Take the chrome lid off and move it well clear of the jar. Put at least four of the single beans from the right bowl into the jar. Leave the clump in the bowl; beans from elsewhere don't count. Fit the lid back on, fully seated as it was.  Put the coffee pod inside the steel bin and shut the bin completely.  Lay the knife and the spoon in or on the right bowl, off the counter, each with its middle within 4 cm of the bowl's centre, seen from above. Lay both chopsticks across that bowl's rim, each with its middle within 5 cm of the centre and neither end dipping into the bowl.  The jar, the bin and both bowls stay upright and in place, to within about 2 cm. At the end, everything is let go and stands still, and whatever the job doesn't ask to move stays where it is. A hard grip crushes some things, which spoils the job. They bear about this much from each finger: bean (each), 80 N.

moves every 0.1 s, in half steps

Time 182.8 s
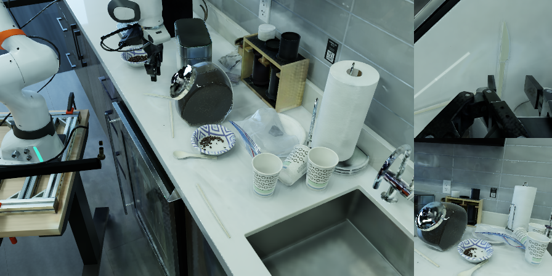C541 R454708578500600499523501597041e342601566

R500508493
R502504497
R504500498
hold
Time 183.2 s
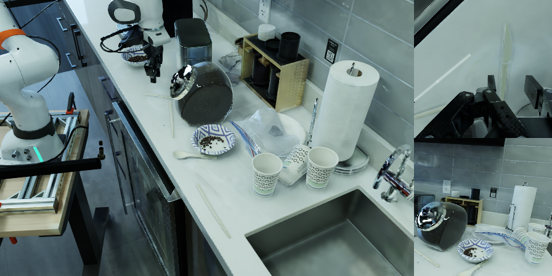C541 R454709577499600499524501597041e343600566

hold
hold
hold
hold
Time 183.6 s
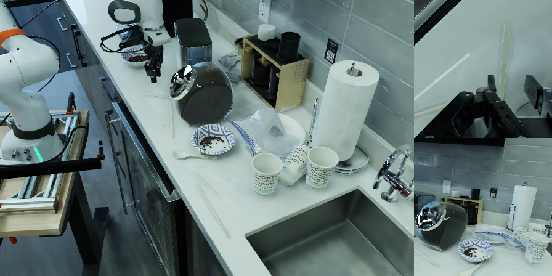C541 R454709577500600500524500597041e343600566

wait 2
R509528501500500500490
R520554502500500500490
R528572503500500500493
R524556500
